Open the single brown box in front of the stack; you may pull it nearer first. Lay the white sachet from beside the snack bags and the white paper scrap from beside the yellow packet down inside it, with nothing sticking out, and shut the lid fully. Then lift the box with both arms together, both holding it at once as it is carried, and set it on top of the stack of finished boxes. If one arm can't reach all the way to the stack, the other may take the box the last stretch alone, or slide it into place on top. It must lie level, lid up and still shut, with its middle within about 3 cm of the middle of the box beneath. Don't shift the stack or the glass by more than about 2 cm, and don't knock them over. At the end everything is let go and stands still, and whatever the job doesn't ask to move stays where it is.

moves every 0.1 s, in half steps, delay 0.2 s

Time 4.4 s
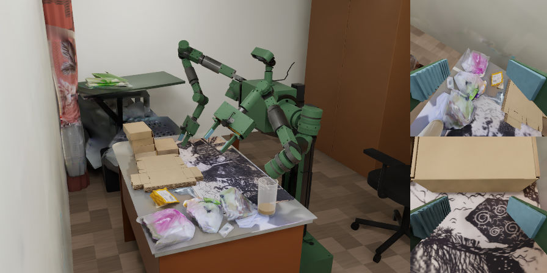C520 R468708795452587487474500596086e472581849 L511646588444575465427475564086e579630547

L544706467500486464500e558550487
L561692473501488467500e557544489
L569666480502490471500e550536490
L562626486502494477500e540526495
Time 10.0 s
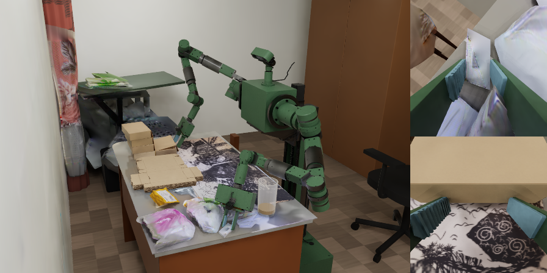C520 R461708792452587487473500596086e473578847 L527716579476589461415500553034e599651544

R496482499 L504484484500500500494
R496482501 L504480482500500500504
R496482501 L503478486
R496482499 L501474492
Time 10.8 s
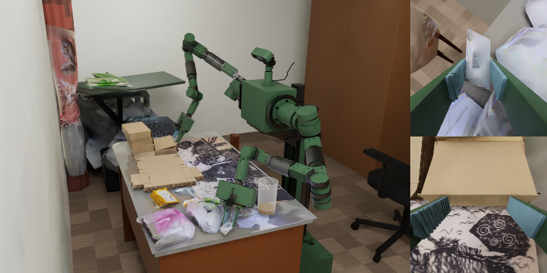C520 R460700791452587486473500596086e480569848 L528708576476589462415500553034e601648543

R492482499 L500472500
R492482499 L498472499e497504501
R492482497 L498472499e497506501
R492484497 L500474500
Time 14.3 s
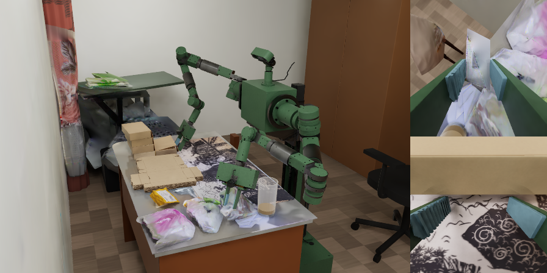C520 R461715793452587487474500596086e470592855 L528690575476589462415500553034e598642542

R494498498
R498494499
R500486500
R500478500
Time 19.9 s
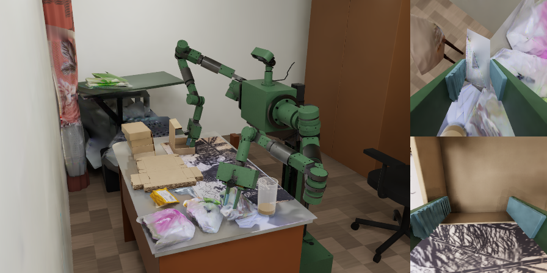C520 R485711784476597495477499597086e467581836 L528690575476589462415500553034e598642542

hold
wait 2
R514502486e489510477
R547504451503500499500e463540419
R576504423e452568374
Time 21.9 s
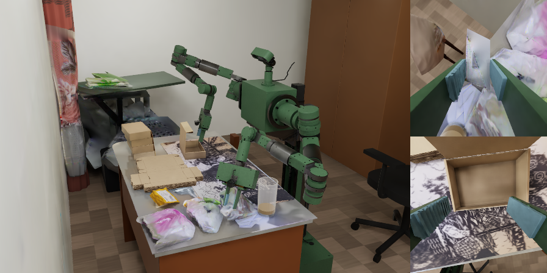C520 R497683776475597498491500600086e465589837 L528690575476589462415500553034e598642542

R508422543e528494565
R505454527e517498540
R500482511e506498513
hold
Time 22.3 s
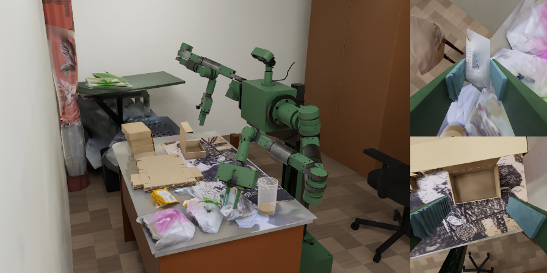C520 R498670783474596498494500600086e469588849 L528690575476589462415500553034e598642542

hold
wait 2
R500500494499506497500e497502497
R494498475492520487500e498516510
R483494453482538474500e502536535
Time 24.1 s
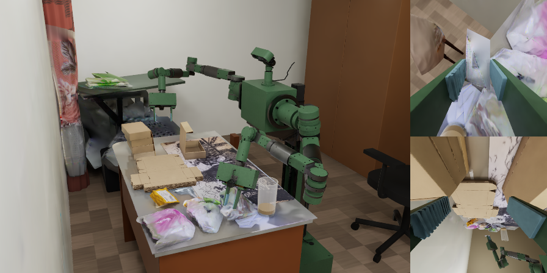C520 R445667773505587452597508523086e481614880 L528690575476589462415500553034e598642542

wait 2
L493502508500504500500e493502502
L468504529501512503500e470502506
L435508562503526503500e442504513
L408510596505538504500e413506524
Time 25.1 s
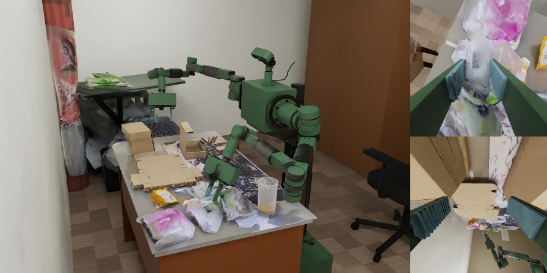C520 R445667773505588452597508523086e481614880 L500692609457589481447492584034e570643554

L411498748503576514500e358492604
L432496765501578515500e363488621
L461494773500578517500e373486633
L492492771500578517500e390484641
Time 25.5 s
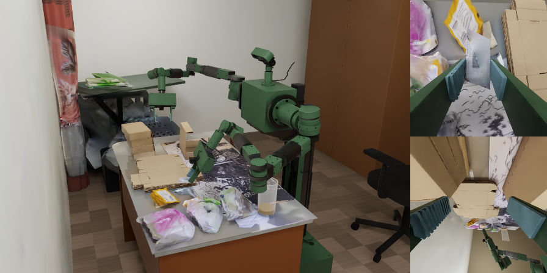C520 R445667773505588452597508523086e481614880 L483692662446583511501488599034e543642575

L521494761498576518500e408482643
L543496741498570518500e425482643
L559498715498564518500e443482635
L565500681496556516500e459484619
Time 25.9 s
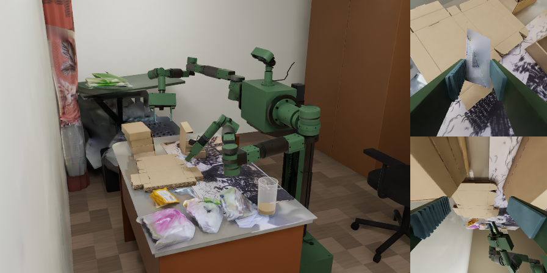C520 R445667773505588452597508523086e481614880 L487691714449577539553493584034e525639602

L565502645498546512500e472486601
L552502604498532510500e484490573
L531502560500518506500e491494543
L513500524499508502500e496498516
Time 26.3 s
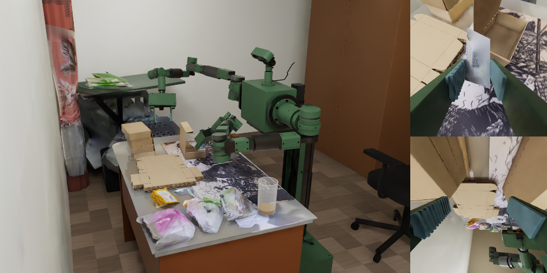C520 R445667773505588452597508523086e481614880 L499691742456573552576500565034e518636620

L503500503
hold
hold
hold
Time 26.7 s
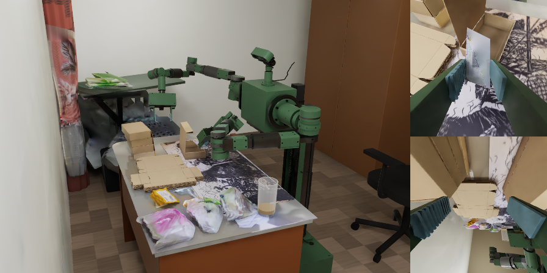C520 R445667773505588452597508523086e481614880 L500692743457573553578501563034e518636624

L493504512e498502510
L478516543e496504541
L465528579e494506575
L460534600e496506599
L460532605e501506603
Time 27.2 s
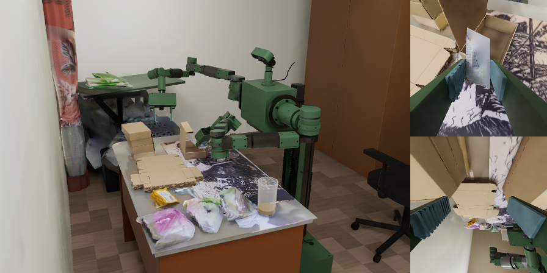C520 R445667773505588452597508523086e481614880 L493695754456573552577501564034e517636634

L467524590e504506589
L483514560e505504557
L495504526e502502524
L500500506
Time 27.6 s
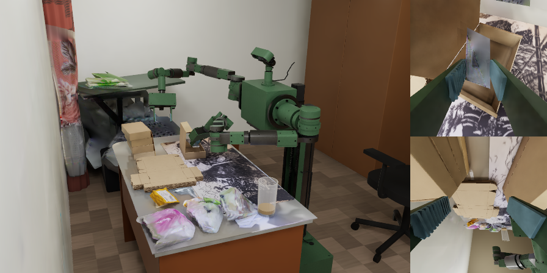C520 R445667773505588452597508523086e481614880 L488699770456573553577501563034e517637647

hold
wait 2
L500512500
L497522501
L497526501
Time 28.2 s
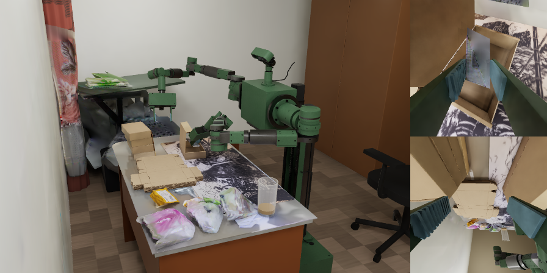C520 R445667773505588452597508523086e481614880 L488701771456573552578501563034e518639650

L499524502
L500524500
L500526500e505534498
L500526500e507538498
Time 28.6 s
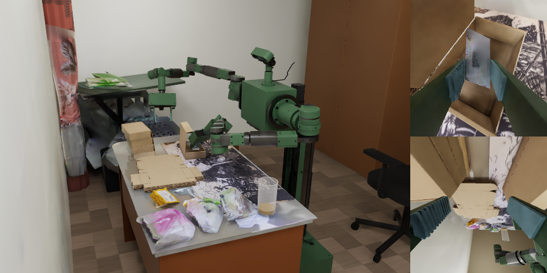C520 R445667773505588452597508523086e481614880 L488705771457573552578501563034e518642650

L502526501
L500526500
L500526500
L500514500
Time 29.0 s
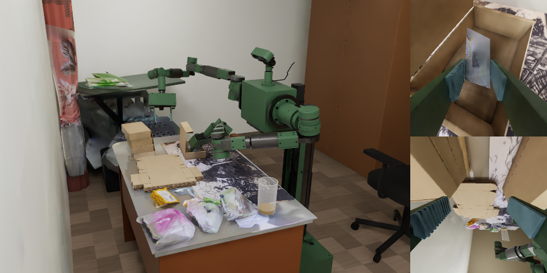C520 R445667773505588452597508523086e481614880 L488711771456573552578501563034e519647650

hold
L500500500500500500514e503510497
L500500500500500500511e503510497
hold
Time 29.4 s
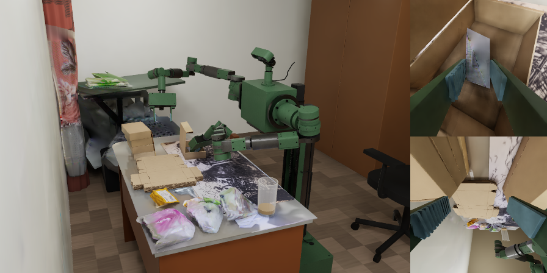C520 R445667773505588452597508523086e481614880 L488713771457573553578501563044e520649650

hold
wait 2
L500490500
L500480500
L500476500
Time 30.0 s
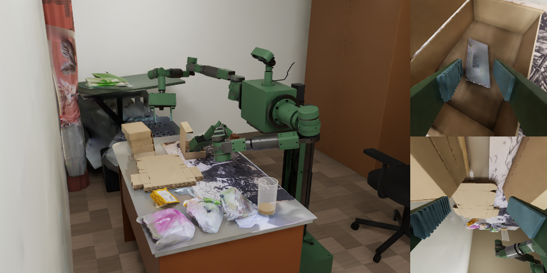C520 R445667773505588452597508523086e481614880 L488712771457573553578501563046e520649650

L500474500
L500474500
L500476500e499498497
L501476496e500500494
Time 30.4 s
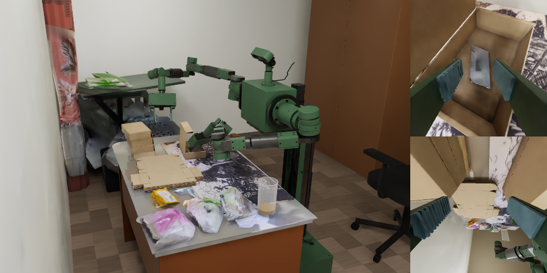C520 R445667773505588452597508523086e481614880 L487707770456573552577501563046e519647649

L505476493
L505478491
L507480488
L507482486
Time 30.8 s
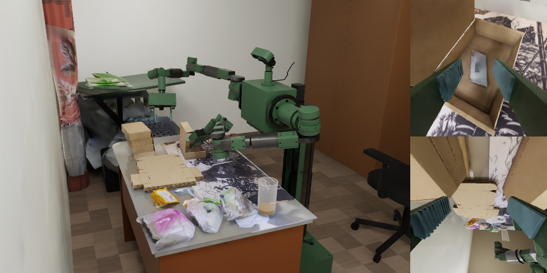C520 R445667773505588452597508523086e481614880 L488702770457573553578501563046e519645648

L507482486
L507480486500500500504
L509480486
L507482486
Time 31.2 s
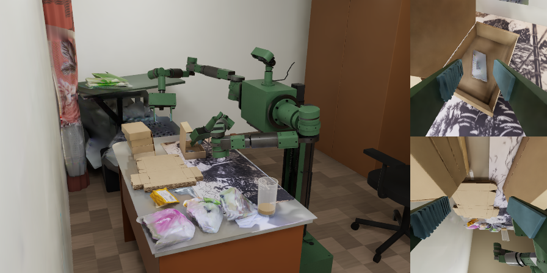C520 R445667773505588452597508523086e481614880 L490698767457573553578501563048e518643645

L507482486
L508482484
L507480486
L505488491
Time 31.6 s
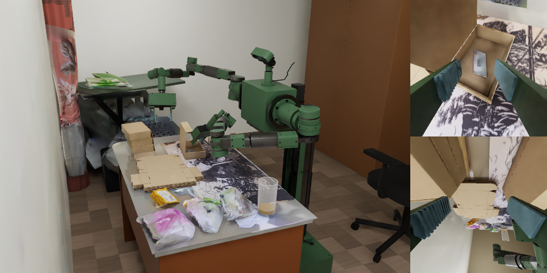C520 R445667773505588452597508523086e481614880 L492694764457573553578501563049e517641643

L501498496
hold
hold
hold
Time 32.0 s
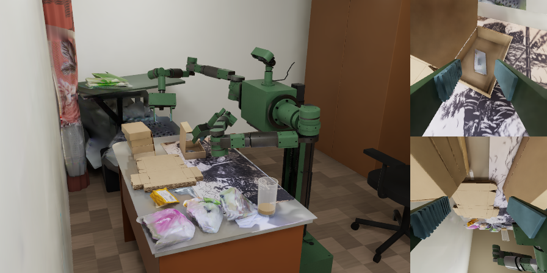C520 R445667773505588452597508523086e481614880 L492693762456573552577501563049e517641640

L490502488501494498500e500504494
L464510451499478496500e501506479
L435522402496458492500e502508458
L414530354495440490500e504512442
L408532314496424488500e507516426
L410532283495414490500e511518417
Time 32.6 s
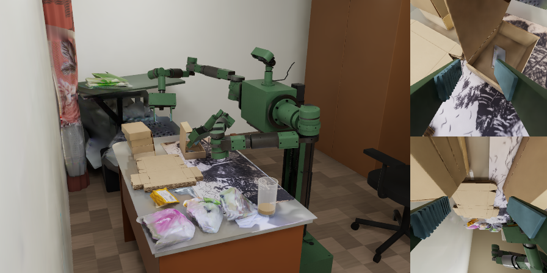C520 R445667773505588452597508523086e481614880 L478698738446577533550498587049e518642631

L424530262496410494500e517520412
L446524255496410499500e522520410
L469518261496412501500e524518415
L488510281494420504500e525516424
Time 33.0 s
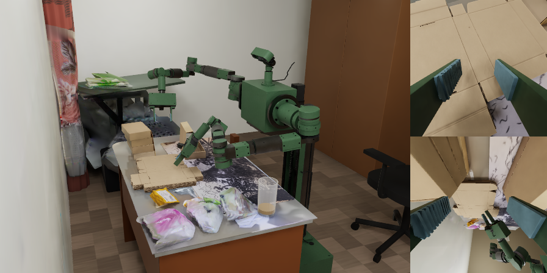C520 R445667773505588452597508523086e481614880 L464703688440580491485499599049e521646614

L501504315494434506500e526514435
L509500363496450505500e520510450
L509500421499470504500e513506471
L505500470499490502500e506502489
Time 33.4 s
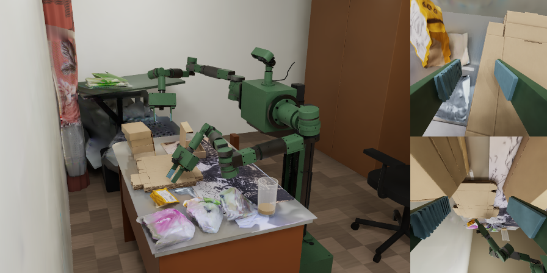C520 R445667773505588452597508523086e481614880 L464704653447577463443501582049e525648603

L500500494
hold
hold
hold
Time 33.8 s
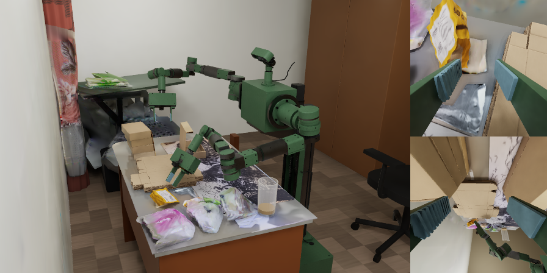C520 R445667773505588452597508523086e481614880 L464704651448576462441500581048e527649600

L494510498500500500494
L489520494500500500494
L488522493500500500488
L488522493500500500488
L488522493500498500488
L488522491498498499488
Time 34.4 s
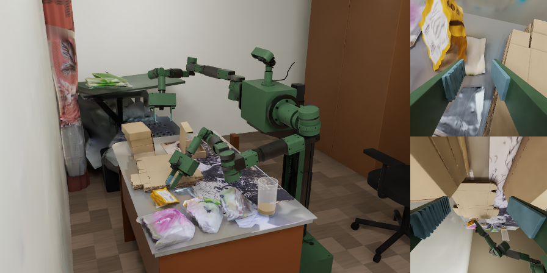C520 R445667773505588452597508523086e481614880 L462707651447576462442500581035e527650600

L488522493498500499488
L488522493500500500492
L489524494
L493526495
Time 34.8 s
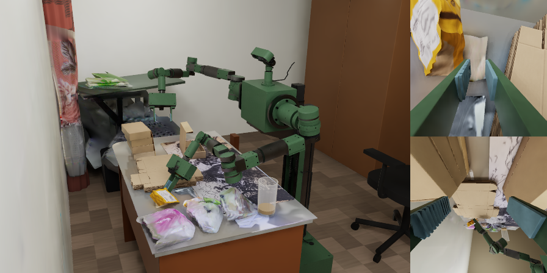C520 R445667773505588452597508523086e481614880 L459712649448576461441500580020e527652600

L499514504500514500500
L505504510500528500500
L507502511500530500500
L506502513500530500500
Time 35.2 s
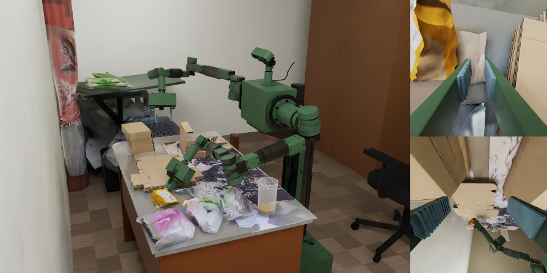C520 R445667773505588452597508523086e481614880 L458715650443576468452500588019e529653596

L506500513500532500500
L506502513501532498500
L506502513501530498500
L508500513502530501500
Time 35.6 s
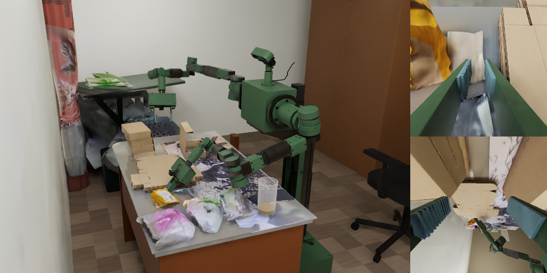C520 R445667773505588452597508523086e481614880 L459715653438576481471501596019e533652590

L506490506500516500500
L504480499
L509478499500494500510
L511478500500490500510
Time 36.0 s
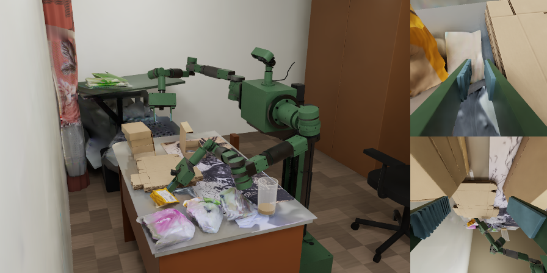C520 R445667773505588452597508523086e481614880 L461714654437577489483501599019e535650585

L515480501500490500514
L515480501500490500511
L515480501500488500514
L515480501500488500510
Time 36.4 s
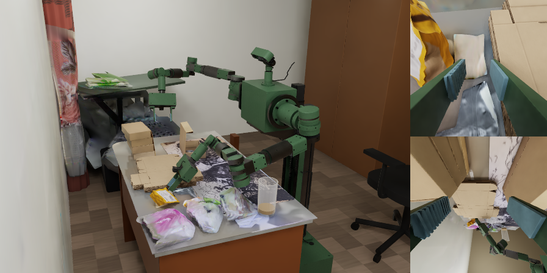C520 R445667773505588452597508523086e481614880 L464709654438577483475501597043e533648587

L510488502
L502496501
hold
hold
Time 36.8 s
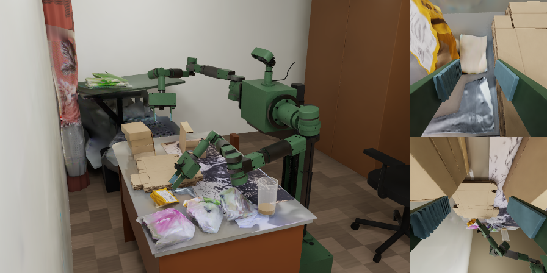C520 R445667773505588452597508523086e481614880 L466707654439577481471501596050e532648588

L498510499500498500500
L497518497500494500500
L495522496500494500500
L492522497
L492520497
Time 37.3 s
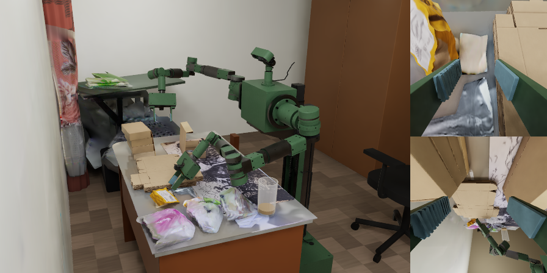C520 R445667773505588452597508523086e481614880 L465710653439576479468501595050e532649589

L492520497
L491520497
L491520497
L492516497
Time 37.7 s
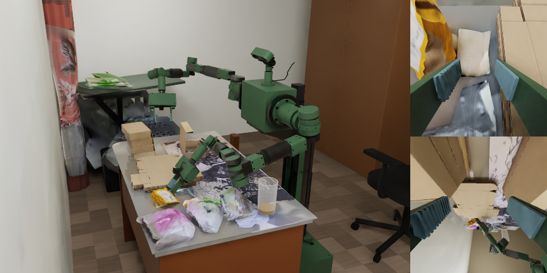C520 R445667773505588452597508523086e481614880 L463714653439576479468501595050e532651590

L494512498
L498506499
hold
L500500500500498500490
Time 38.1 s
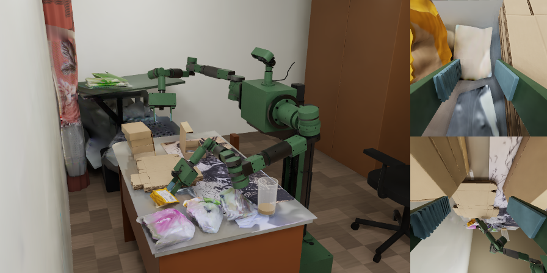C520 R445667773505588452597508523086e481614880 L462716652439576479468500595050e533652590

L500500500500498500490
L500500500500500500481
L501502498500500500481
L500500500500500500481
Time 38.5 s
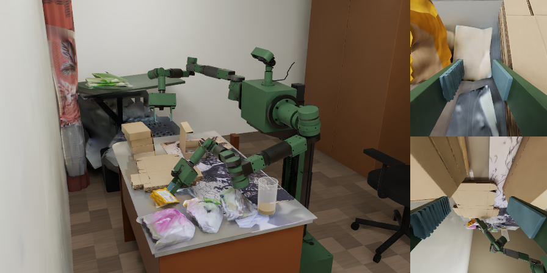C520 R445667773505588452597508523086e481614880 L462716652439576478467501595039e532652590

L500500500500500500481
L500500500500500500490
L500500500500500500490
L502490501500500500490
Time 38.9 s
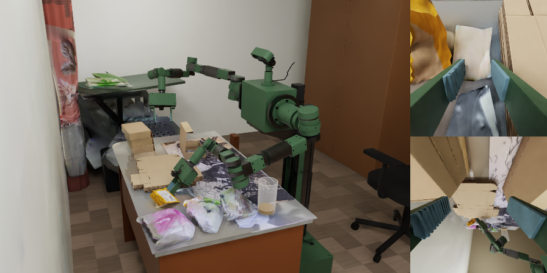C520 R445667773505588452597508523086e481614880 L462716652439576478467501595038e532652590

L506480502
L506478502
L504476501
L504476501
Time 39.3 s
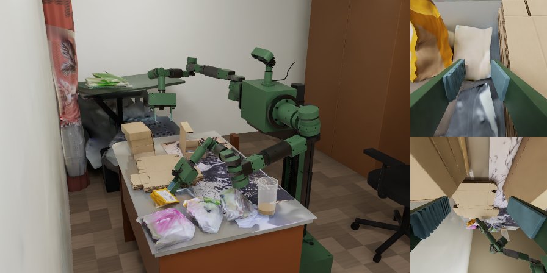C520 R445667773505588452597508523086e481614880 L463713653439577479467501595038e532651590

L502476501
L500474500
L500474500
L498474499
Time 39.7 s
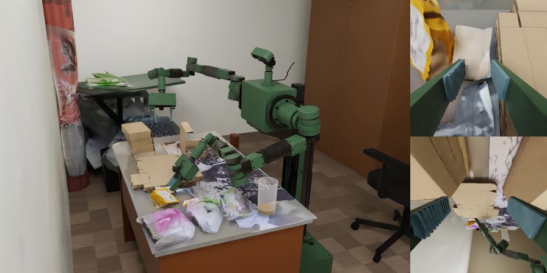C520 R445667773505588452597508523086e481614880 L464709653439577478467500594038e532648590

L498476499
L500476500
L500476500
L500474500
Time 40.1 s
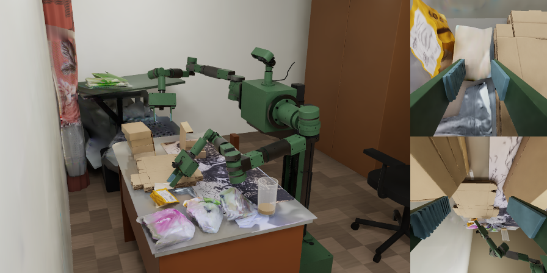C520 R445667773505588452597508523086e481614880 L464704653439577478467500594038e531645589

L500474500
L500484500
L498496499
hold
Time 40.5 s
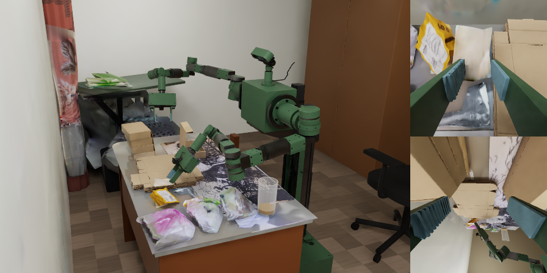C520 R445667773505588452597508523086e481614880 L464699653439576478467500594038e531643589

hold
L501500526500510500490e495498507
L509500593501534496490e484490526
L525498673502566494490e468480552
L555494737501590496490e460470575
